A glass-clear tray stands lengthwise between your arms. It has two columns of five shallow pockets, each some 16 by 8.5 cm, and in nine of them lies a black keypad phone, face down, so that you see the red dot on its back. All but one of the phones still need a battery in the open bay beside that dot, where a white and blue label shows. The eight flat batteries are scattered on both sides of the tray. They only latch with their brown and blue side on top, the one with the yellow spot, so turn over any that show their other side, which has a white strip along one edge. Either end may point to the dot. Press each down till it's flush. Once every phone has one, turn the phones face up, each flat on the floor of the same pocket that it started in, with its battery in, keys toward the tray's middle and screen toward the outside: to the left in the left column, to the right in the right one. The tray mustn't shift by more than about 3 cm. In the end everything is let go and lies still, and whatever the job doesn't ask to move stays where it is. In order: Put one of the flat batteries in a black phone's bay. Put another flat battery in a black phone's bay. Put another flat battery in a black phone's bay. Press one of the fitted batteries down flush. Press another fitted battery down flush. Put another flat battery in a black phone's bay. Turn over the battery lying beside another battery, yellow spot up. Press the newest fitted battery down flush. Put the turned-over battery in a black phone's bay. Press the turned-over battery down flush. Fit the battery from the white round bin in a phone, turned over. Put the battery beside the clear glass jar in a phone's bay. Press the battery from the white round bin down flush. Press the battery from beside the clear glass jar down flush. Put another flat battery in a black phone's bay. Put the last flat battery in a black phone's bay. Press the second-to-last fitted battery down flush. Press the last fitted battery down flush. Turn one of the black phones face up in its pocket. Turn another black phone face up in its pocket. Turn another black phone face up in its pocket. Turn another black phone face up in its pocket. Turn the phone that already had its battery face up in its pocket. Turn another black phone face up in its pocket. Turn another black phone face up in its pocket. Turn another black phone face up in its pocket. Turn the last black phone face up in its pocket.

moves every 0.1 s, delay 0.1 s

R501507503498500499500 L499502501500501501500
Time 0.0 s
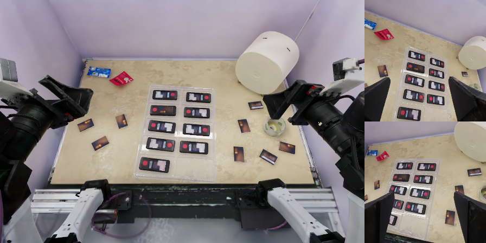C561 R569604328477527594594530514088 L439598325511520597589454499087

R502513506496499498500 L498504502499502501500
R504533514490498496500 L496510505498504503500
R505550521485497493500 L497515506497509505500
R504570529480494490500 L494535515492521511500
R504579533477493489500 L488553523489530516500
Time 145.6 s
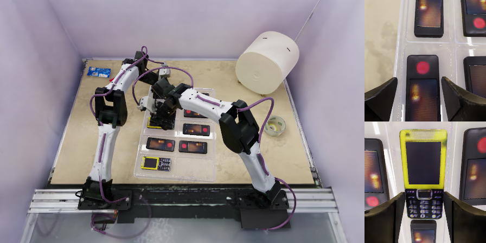C561 R483703361454589503510501600055 L491705407587548496495501400065

R500526499 L501500496
R501528497 L500500496499500503500
R502525496 L500500496499500503500
R502521497 L500500496499500503500
R502518497 L500505495498500503500
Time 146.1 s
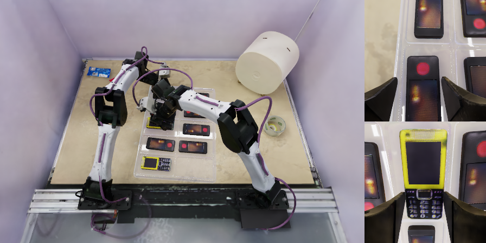C561 R482705362454589504510501600055 L491705407588548496495501400065

R502517496 L499511495497500504500
R502518496 L499513495496500504500
R503517496 L499515495496500504500
R503516496 L499514495496500504500
R502511497 L499514495496500504500
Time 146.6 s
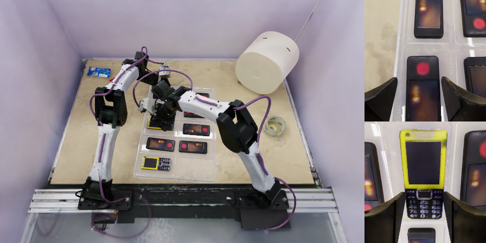C561 R483709361455589503510502599055 L491705407588548496495501400065

R500505499 L499514495496500503500
L499514495496500504500
L499514495496500504500
L499514495496500503500
L499513497497499502500
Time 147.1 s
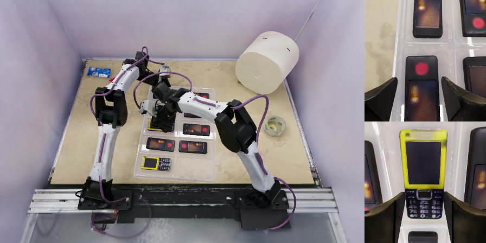C561 R483710361455589503510502599055 L491707405586551494494497400065

L498504503
L497496506
L497496506
R501500500500500500514 L498497505502499499476
R501501500500500500511 L499497503501499500476
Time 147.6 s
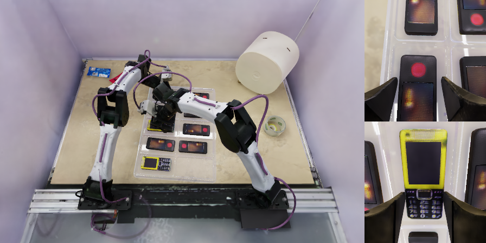C561 R483710361455589503510502599055 L492709405586551493494497400058

R501493500500500500510 L498490500500500500483
R501485500 L498484498500500500487
R501470499 L497472497500500500487
R501456499 L497460496501500500487
R502446500499502503500 L496450493499498498490
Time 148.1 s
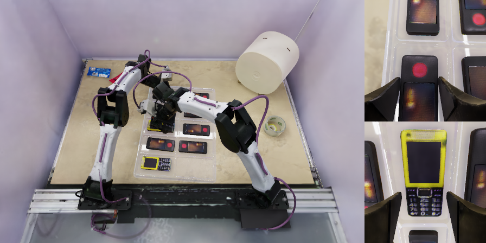C561 R482706361455589503510502599066 L492709404586551493494495400055

R505443499498504506500 L497441493499497495490
R512445497494511515500 L499435492497492488490
R515443498491517524500 L500434491494488482490
R518440501487524535500 L502435491491485476490
R516437509487529543500 L505432498493483472490
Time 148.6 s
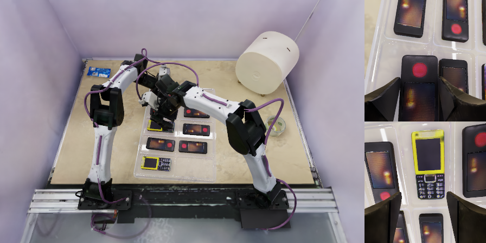C561 R487694358445583503523512597066 L489701396588547495506479402055

R510435513487531549522 L508433502495483471490
R504434512488531552522 L509433503496485471490
R500430512489531553516 L509430506498487472490
R501427514489531554500 L508429506499488473490
R504424516490531554500 L505427503499487472490
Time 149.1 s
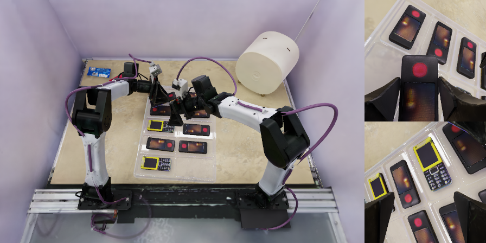C561 R496681360415547525549551571087 L491692391596524515525454415055

R508422517491532555500 L503426499498485472490
R512421517492532554500 L502419494495481468490
R516421518493534554500 L501413491491476465490
R521420520493536554500 L499405489488470461490
R525421520493538554500 L499399487486467458490
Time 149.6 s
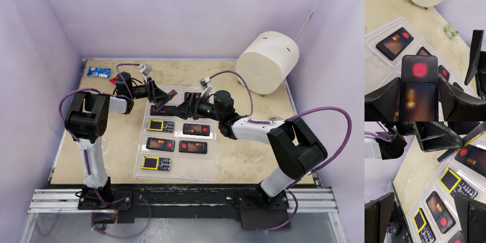C561 R501670362416512553538582542087 L491682385593505536529429436055

R525425518494536550500 L499396487487465457490
R522430514495534547500 L500397486487464457490
R517440512497527538500 L496407489487465459490
R515452511499522530500 L491417493487466461490
R510465510501516520500 L487434500491471469490
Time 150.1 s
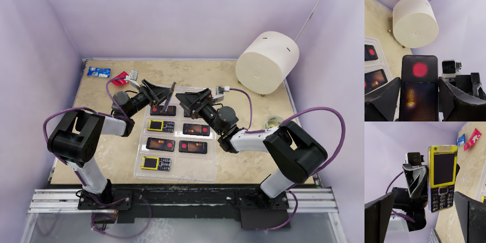C561 R504655365441486580508597523087 L494654375568485572511405470055

R505474508502511513500 L485451505492476476490
R502481506502507508500 L486468509496483485490
R500484506503505506500 L489479509499489491490
R500485506503504505500 L492483507502493494490
R500486505503503504500 L496481503504496496490
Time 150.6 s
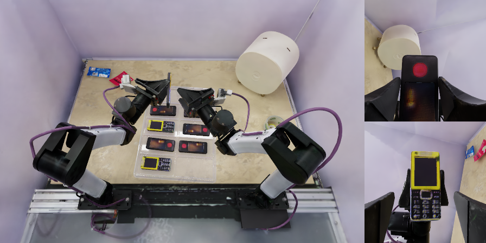C561 R504653366447483583503598522087 L491650376553486584502402481055

R501485504504503503500 L498479501506498496490
R501485504504502503500 L499478500507498497490
R501485503504502503500 L500478499507499497490
R501485503504502503500 L500478499507500497490
R501487503504502503500 L500479499507500497490
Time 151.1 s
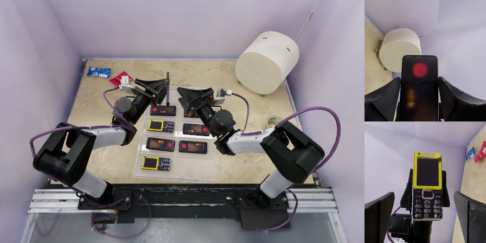C561 R504651366449482584502597523087 L490649377551485585502402482055

R501491502502501502500 L499482500506500498490
R500496501 L500486501504500499490
L500491501
L500495501
hold
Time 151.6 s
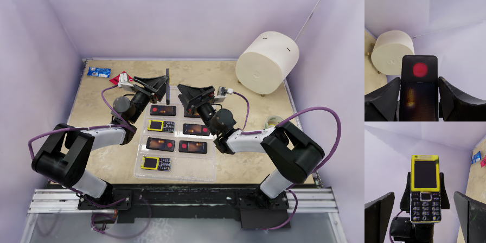C561 R504649367450479584500597525087 L490644376550479584499403476055

L500504501
L500504501
L501504501
L501504500
L501504501
L501504501
L500504501
L501504501
L500504501
L501503501
L500503501
L500502501
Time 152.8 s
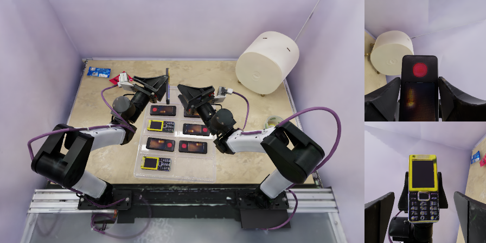C561 R504649367450479584500597524087 L490644376550479584500403476055

hold
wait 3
R495500498
R490500496501499501500
R484500496
R481502498
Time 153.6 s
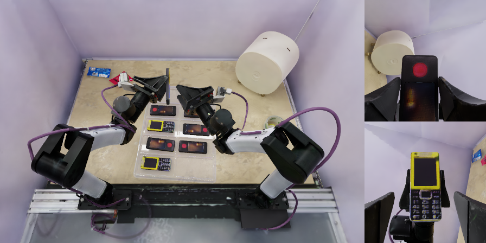C561 R501649365448479583500597524087 L490644377550480584500403477055

R483502500
R485501502
R490501502
R493502503
R497502503
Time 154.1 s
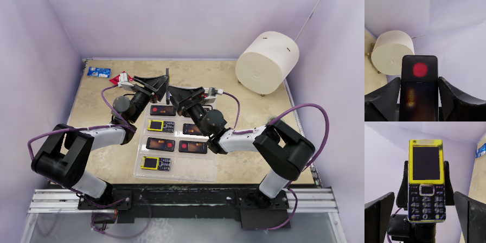C561 R494649365448479582499597524087 L490644377550480584500403477055

R499502503
R500502503
R500503502
R500503502
R500502501
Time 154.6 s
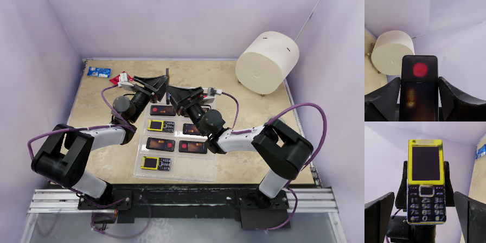C561 R494649365448479583499597524087 L490644377550480584500403477055

hold
hold
R501498500
R501498500
hold
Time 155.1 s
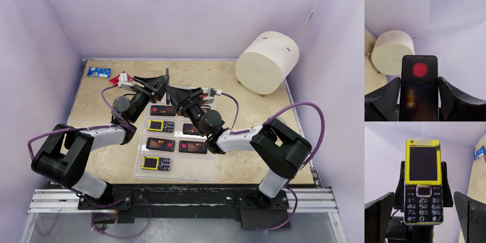C561 R494649365449478583500597525087 L490644377550480584500403477055

hold
hold
hold
hold
R500502500500499500460 L500501500
R500503500500499500460 L500502500
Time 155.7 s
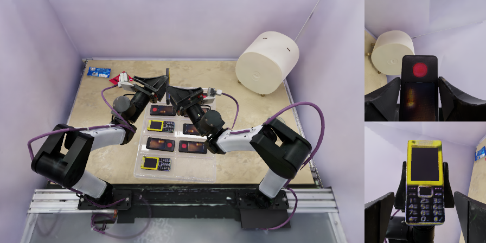C561 R494649365449478583500597525077 L490644377550480584500403477055

R500503500500499500465 L500503500
R501503500500499500487 L500504500
R501504500500499500487 L500505500
R501504500500499500487 L500505499
R501504500 L500505499500500499527
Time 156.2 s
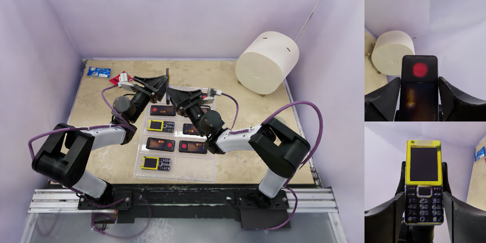C561 R494650366450478584500597525055 L490645377550480584500403477055

R501504499 L500505499500500499527
R504503499 L495505499500500499523
R509500498 L490506499
R515498498 L482507498
R519498496 L476508497
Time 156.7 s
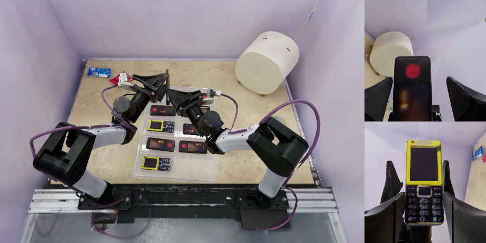C561 R494652366449480583501597524055 L489644377550477584499403474081

R521497500503497498490 L475511494499503503500
R521497504505496496490 L477511489501506505500
R511498510512489490490 L490516479506514514500
R501503514517483483490 L501522471510520522500
R492513520522476474490 L509531463514527531500
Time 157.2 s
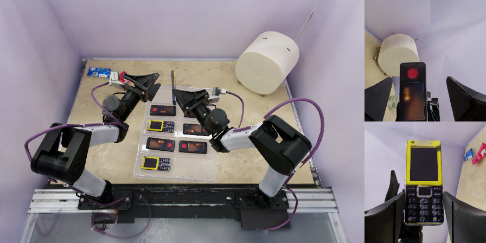C561 R501656371444482581509595528055 L481647378556479580506405470081

R484520525526472468490 L513539458517531538500
R481526524529468464490 L514545456519534542484
R480533521529466461490 L514549455519535544484
R481540519528466459490 L513546457519535543488
R483545519527466458490 L510543458519534541500
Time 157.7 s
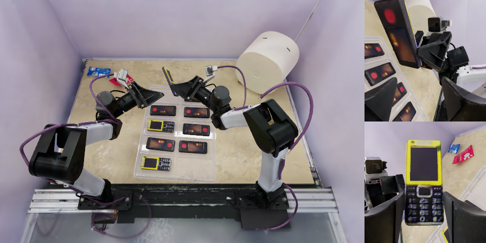C561 R495666388415491551532569565055 L486659365588499548533428439066

R486548519526468459490 L507544460517531539500
R490552520524469460490 L505549459514530537500
R494554518521471462490 L504554457512529538500
R498555516519473463490 L505557453511531539500
R501555513516475465490 L503560449511532541500
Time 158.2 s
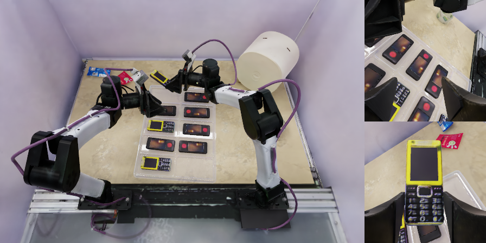C561 R488677400405517526530531590055 L489668359593527525534461414066

R504554511515476466490 L499564449512532544500
R505551505511479470490 L495570449512531547500
R507549500508481473490 L491572450512531549500
R510543493503486479490 L487567455512528546500
R508537490500490484490 L485561462512526543500
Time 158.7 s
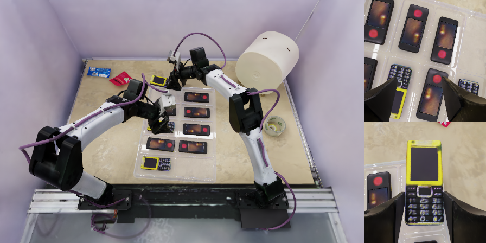C561 R487691411411544514516501599055 L493686345574567503508496400066

R507529485497493490490 L482552472509519534500
R504521486497495494490 L481545479506513526500
R502511489497497498490 L481537485501506518500
R501507491497498499490 L481534485498503512500
R500507490496498499490 L483531485495501509500
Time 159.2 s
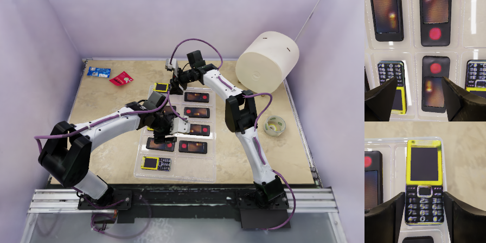C561 R489699409415551510511499599055 L492697341555584504490511401066

R500505491496498500490 L485527484494501507500
R500504491496498500490 L488521485494500505500
R500504491496498500490 L488518484494500505500
R500504490496498500490 L488518483493500505500
R500504490496498500490 L488517482493500505500
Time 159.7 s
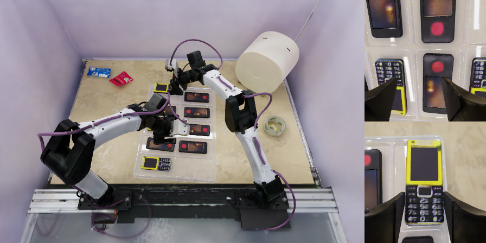C561 R489699409415552510511499599055 L492700342553584505489512401066

R500504491495499500490 L488517482493500505500
R499502492496499500490 L489515483493500504500
R499499494497499501490 L493510488495500503500
R498498495 L496505492496500502500
R499498496 L497502495
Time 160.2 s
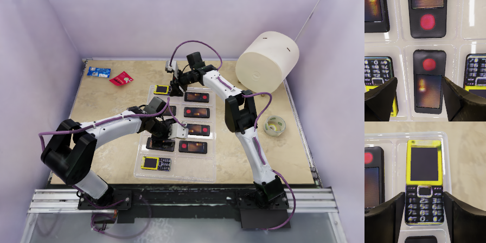C561 R489701407415553508510501599055 L489703338550586501489507401066

R499496498 L498501496
R499495499 L500500498
R499494500
R499495501
R500495501
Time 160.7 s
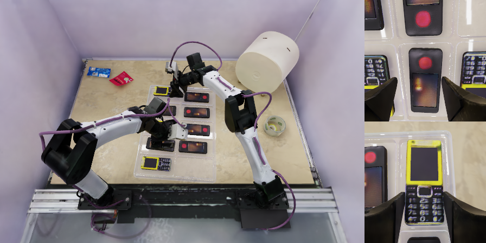C561 R489702406415552507510503599055 L488704337549587499489505401066

R500495501
R500496501
R500496501
R500496501
R500496502
R499495502
R499495502
R500495502 L501499500
R500495502 L501499501
R499495502 L501499500
R500495502
R499499501 L501504499499501501500
R498504500502499501490 L502509497497502502500
R498509500 L502509497497502502500
R498514499 L502505498
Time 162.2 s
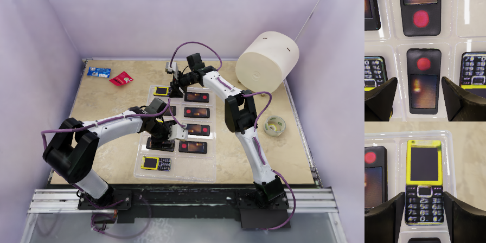C561 R489703406415552507510503599055 L488707336548588496488501401065

R498514500 L503498500
R498515500 L503495501
R498515500 L503495501
R498516499 L502495502
R498514499 L501501501500501501500
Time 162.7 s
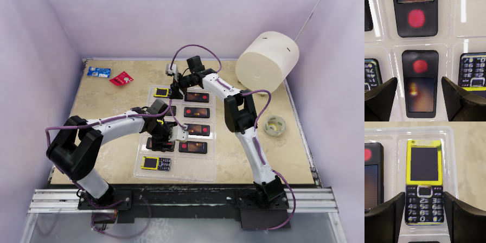C561 R489705407414551508510502599055 L488707336547588495488501401065

R499513498 L500507499498500502500
R499513497 L498511497497500503500
R499514497 L497513496497500503500
R499513497 L497509498
R499512497 L498505499
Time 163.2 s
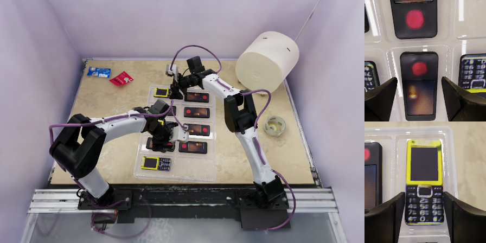C561 R489706407414551508510501600055 L488709335546589493487499401065

R499512497 L498504499
R500512497 L498504499
R500512498498500500514 L498504499
R501512499498500500511 L498504499
R501503499499500500510 L498504499
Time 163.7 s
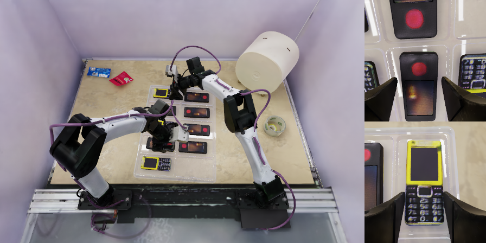C561 R488706406413550507509500600066 L488709335546589493487499401065

R502496499 L498504499
R503482498498501498500 L498503499500500501476
R503468498498501498500 L498503499500500501476
R504457496497502499500 L499495499500500501483
R505449494497502500500 L498486499500500501487
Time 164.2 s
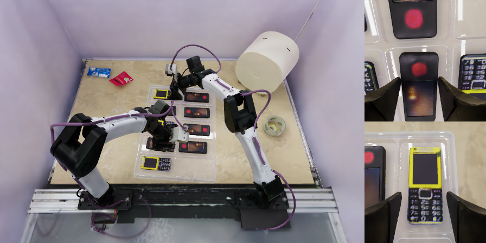C561 R487701406413549506508501600066 L488709335546589492487498401055

R508452483493504504500 L498472499500500501487
R510451475490506507500 L499457500500500501487
R514446461485509514500 L501444503499498497490
R515439457483511520500 L502437505499496492490
R517434453480514525522 L501438503492490484490
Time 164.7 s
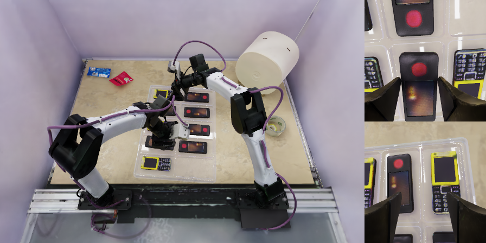C561 R491692392410544503512519597066 L489700336545589491487497401055

R516429453480515529522 L500442500485485477490
R517428454479517531516 L500440502478478468490
R518427454479518532500 L504434503475475461490
R518427453477518532500 L510427503473474456490
R519426452477519533500 L513423502473474453490
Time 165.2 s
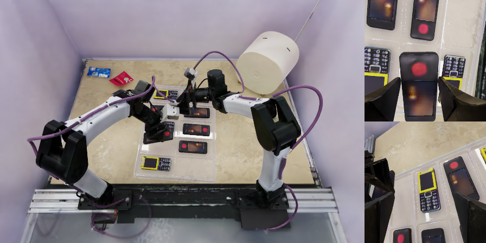C561 R498676366402517510517553583087 L487683339573568491511475404055

R520426450476520534500 L514428501474476454490
R521428450475522535500 L512434500475478456490
R516433455475521534500 L511438503480482461490
R513438460476521532500 L509440506484485464490
R508450478481519526500 L508441508488487468490
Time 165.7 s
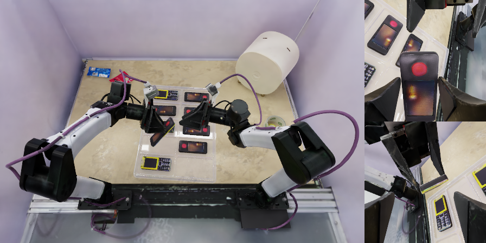C561 R504658340403490524507579560087 L490668340596529505522440423055

R504463492484518521500 L505443509490487470490
R499476509489516514500 L502441509490485469490
R495489517491514508500 L500438510490483468490
R497494520494512505500 L499435511489480466490
R498495519496511504500 L497433514487476464490
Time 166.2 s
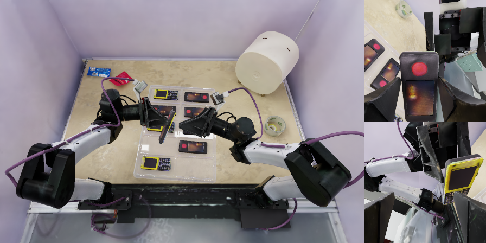C561 R503650333408479532498586551087 L492658342598502519513420441055

R499496519497510503500 L497441514490479468490
R500495518498509503500 L496449513493482473490
R501495517498508503500 L496461509498487481490
R501494517498508503500 L495472508500490487490
R501494516498508502500 L494479506501493491490
